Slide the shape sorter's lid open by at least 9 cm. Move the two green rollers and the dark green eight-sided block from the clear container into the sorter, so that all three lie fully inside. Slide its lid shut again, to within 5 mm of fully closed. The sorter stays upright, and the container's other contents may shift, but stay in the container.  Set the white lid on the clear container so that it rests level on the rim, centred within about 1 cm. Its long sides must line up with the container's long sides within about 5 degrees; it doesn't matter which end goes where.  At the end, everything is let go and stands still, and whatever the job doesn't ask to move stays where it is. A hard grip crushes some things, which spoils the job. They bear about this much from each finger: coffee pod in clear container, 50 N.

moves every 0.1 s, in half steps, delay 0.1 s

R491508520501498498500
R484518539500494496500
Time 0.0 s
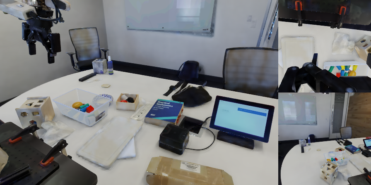C527 R415539397476597502414477546088e355455305

R471528564501492494500
R463536583501490494500
R458540591501490494500
R471530569500494496500
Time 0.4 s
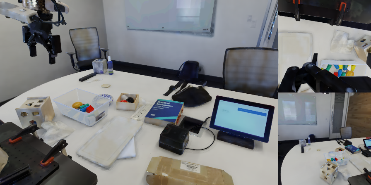C527 R411543406479598501411480540088e358453307

R471528569500496496500
R471528573500496496500
R465532586501494494500
R469526572500496496500
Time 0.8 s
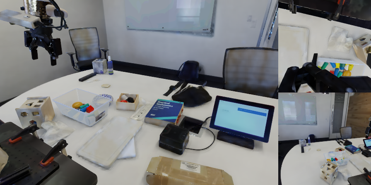C527 R407547415482598501408483536088e362449313

R469528577500496496500
R468526581500494496500
R467528592501494494500
R471522576
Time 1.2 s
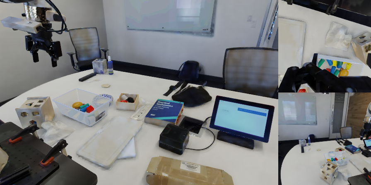C527 R402552425486599500406486532088e366446320

R469526579499496497500
R469526584500494496500
R464530595500492496500
R469524579502494497500
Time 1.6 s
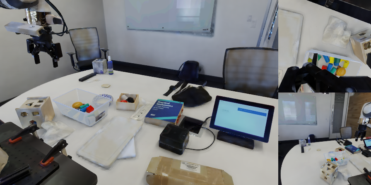C527 R398556434489599500404490527088e369443330

R467528583499496497500
R465530586500496496500
R463532594500494496500
R467526578502496497500
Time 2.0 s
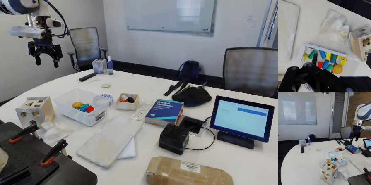C527 R394561445492600500403492523088e372442340

R468528581500494496500
R471530585501494494500
R468532593500492493500
R475528578500494493500
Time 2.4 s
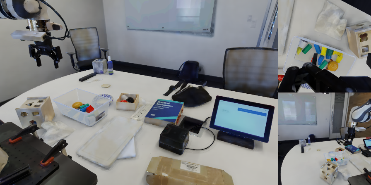C527 R389565455494600500402494518088e374442351

R476528576500494493500
R479526571501494494500
R480522569501494494500
R481520563501496494500
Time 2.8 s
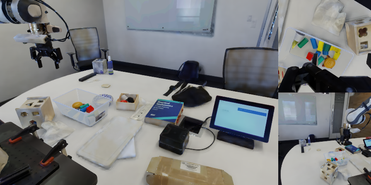C527 R385569463496600500401496514088e376443361

R483518555501498494500
R488512544
R492510537500500496500
R492506533
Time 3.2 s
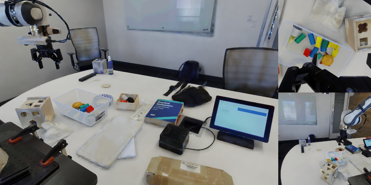C527 R383571469498600499401498512088e377444367

R493506531502498497500
R492506530
R492506530
R492506530500500496500
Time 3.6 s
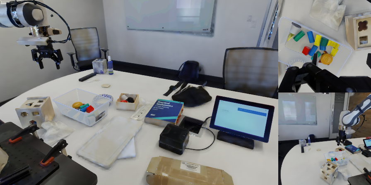C527 R382573471498600499401498511088e377445369

R495504525
R495502520
R498500515
R499498513
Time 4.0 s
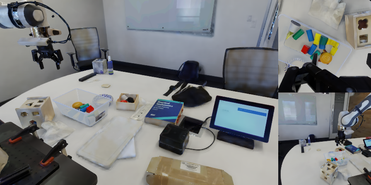C527 R381573473499600499401499510088e377446371

R500496512
R499496509
R498498508
R497498505
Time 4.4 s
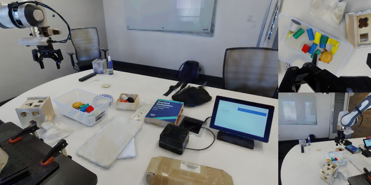C527 R381573474500600500401500511088e377446372

R499500502
hold
hold
hold
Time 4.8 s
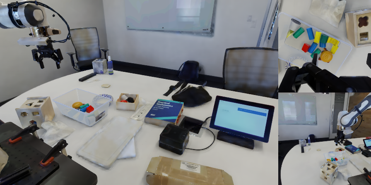C527 R381573475500600500401500511088e377446372

hold
R489514498500500500460
R478530498500502500460
R459552499500504500460
R446570501502506501460
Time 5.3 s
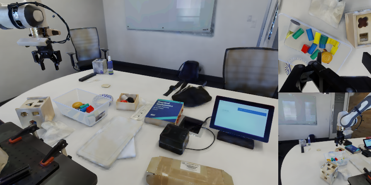C527 R379575474500600499401500512065e377447374

R446570501503506499460
R445576498503506499460
R445576498503508499460
R448570497503508502465
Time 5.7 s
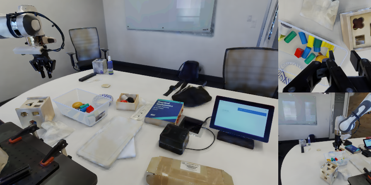C527 R370586475500600499401501515026e377450381

R445574498503508502474
R445576498502508501485
R450570498503508499494
R447574499503508499500
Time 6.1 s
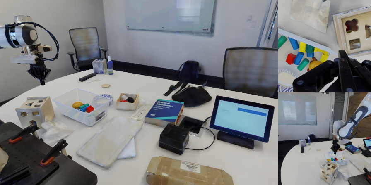C527 R362597474500600499402500519001e375453388

R447574503503508499500
R453570505503508499500
R460574509503506499500
R469578509503506499500
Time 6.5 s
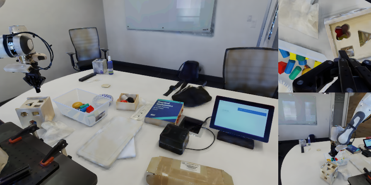C527 R353607473500600499402500522001e373458395

R482560510
R494558510
R501554510
R506550510
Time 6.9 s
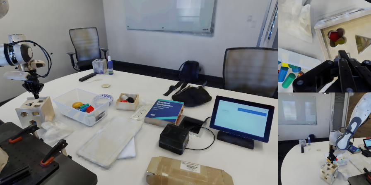C527 R350616473500600498403500524001e371463401

R507546509
R505538508
R505526508
R505520508
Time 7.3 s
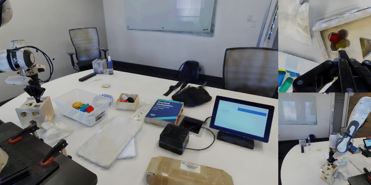C527 R350622473500600498403500524001e371467405

R505518508
R507516509
R506518506
R506520506
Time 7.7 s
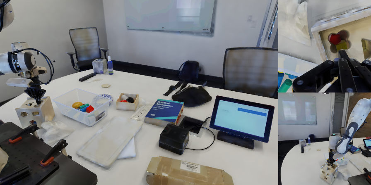C527 R350624474500600498403500524000e370468406

R507524504
R507524504
R507524504
R507524504
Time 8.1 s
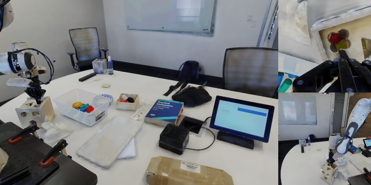C527 R350624474500600499403500524000e370469406

R508524502
R508524502
R508524502
R508524502
R508524502
R501522503
R492520502
R480520502
R469520501
R459520499
R451520496
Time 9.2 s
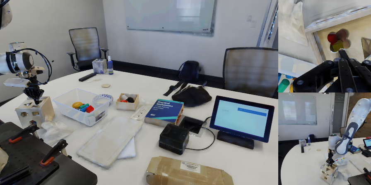C527 R346624474500600499403500524000e368469406

R446520496
R446520496
R447520494
R449520495
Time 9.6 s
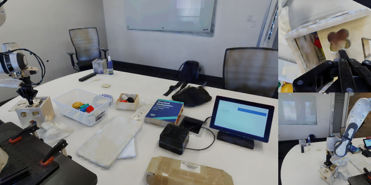C527 R336624473500600500403500523000e364469406

R449520495
R452520495
R470520496
R474520496
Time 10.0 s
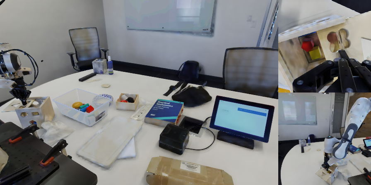C527 R328624473499600501403499523000e360470406

R479520497
R480520495
R484520495
R487520495
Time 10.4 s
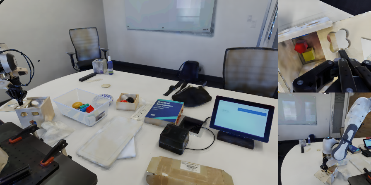C527 R323624473499600501403499523000e358471406

R489520496
R491520495
R491522495
R490522494
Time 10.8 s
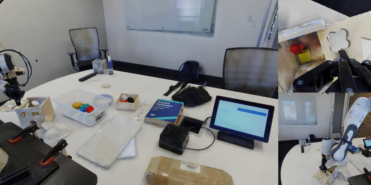C527 R320624472499600501403499523000e356471406

R494522494
R499520495
R501520494
R503520495
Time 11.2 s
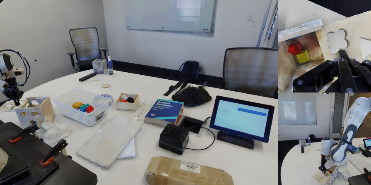C527 R319624473500600501403500523000e356471405

R503520495
R503520495
R503520495
R503520495
R503520495
R503498495
R502474497
R513440498498502499540
R524408503497502501540
R555410502497504501540
R581426501497504501540
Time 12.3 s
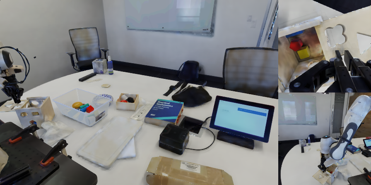C527 R321617475501600502403500525022e357468403

R603452496496504502540
R611474489496504502535
R611484489496504502525
R608486490496504502516
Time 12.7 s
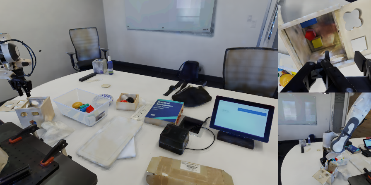C527 R335613478501600501404501528059e363465401

R576486489498502503507
R575484491
R579484493498500503500
R591484496500502504500
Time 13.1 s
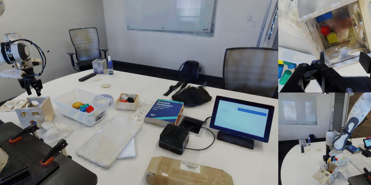C527 R346613479501600500404501530066e368464401

R574484493
R579484493
R581484492501502503500
R591484496
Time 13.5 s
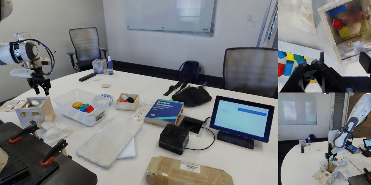C527 R358613481501600500405501531066e372464402

R571484493
R576484494501502503500
R578484498
R590484502501504503500
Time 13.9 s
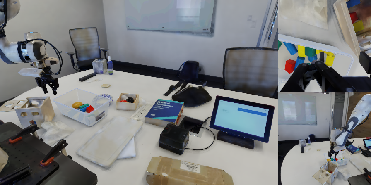C527 R369613482501600500406501533066e377464402

R572484501
R575492503
R577500504500502504500
R586508507500504504500
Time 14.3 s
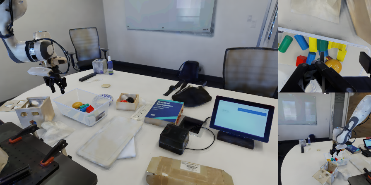C527 R381612483502600500406501535066e381465402

R578530506
R561546506
R541556506
R525554508
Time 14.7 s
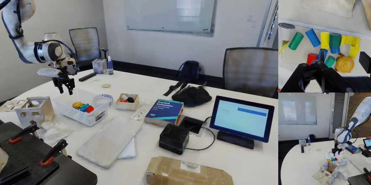C527 R391617483501600499407502537066e384467404

R520548509
R515530509
R514524508
R512518507
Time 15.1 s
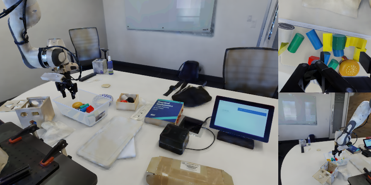C527 R392623484501600498407501537066e386471407

R511518504
R511520504
R511522504
R511522504
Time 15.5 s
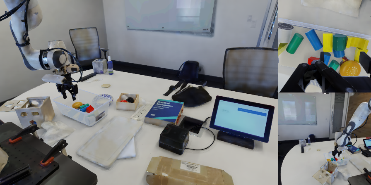C527 R392625484501600498407501537066e386473409

R511518504
R510512503
R510506503
R510502503
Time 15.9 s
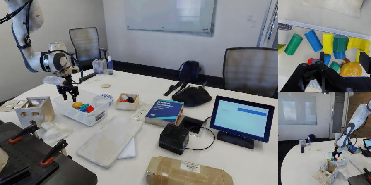C527 R392628484500600498407501537066e386474410

R510500503
R510500503
R509500501
R505500499
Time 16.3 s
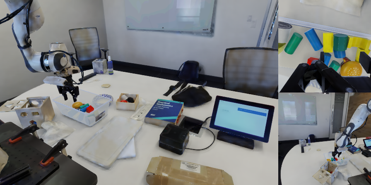C527 R393627485500600500407500537066e386475410

hold
hold
hold
hold
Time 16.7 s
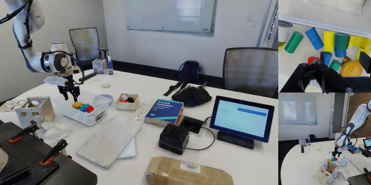C527 R394628484500600500407500537066e387475410

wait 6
R501518498500502500506
R503538499500504500506
R505560499
R507576500
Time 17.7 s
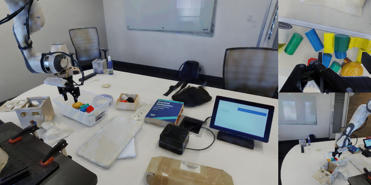C527 R393630484499600500407499537072e387477411

R507566504
R507560511
R506552517
R506546517
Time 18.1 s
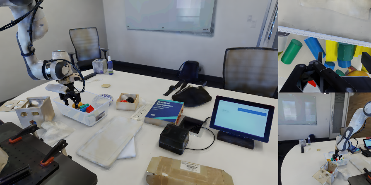C527 R394639482499600500407499538072e388482414

R504542516
R505538515
R505534515
R505526515
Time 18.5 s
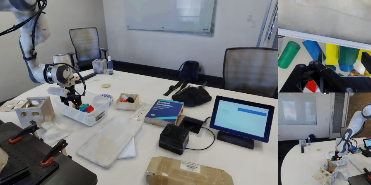C527 R394643482499600500407499538072e388485416

R505524515
R504524514
R504528514
R505526512
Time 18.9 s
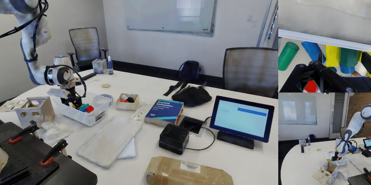C527 R394645483499600500407499538072e388487417

R505522512
R505516512
R505512512
R503508511
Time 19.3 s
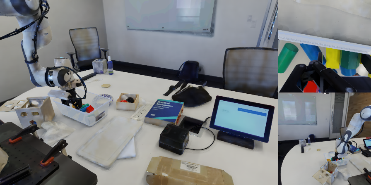C527 R394647483499600500407499538072e388489418

R503508511
R500506507
R499504502
hold
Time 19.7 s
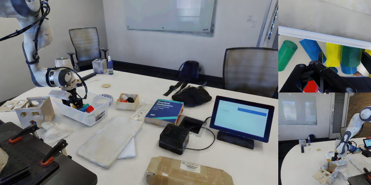C527 R395648484499600500407499538072e388490419

hold
hold
hold
hold
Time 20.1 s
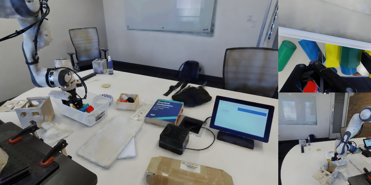C527 R394648484500600500407500538072e388490419

hold
hold
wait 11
R500498500500502500463
R500498500500502500463
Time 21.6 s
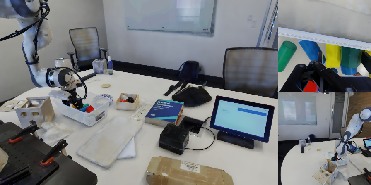C527 R394648484500600500408500538069e387490419

R500500500500500500466
R500504496500500500477
R500506496500500500486
R500506496
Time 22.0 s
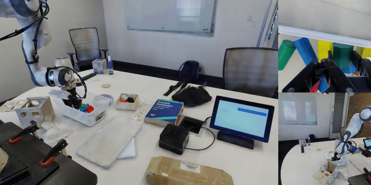C527 R394647484500600500408500539035e387490419

R501504498
R501504498
R501504498
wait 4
R501502503500500500518
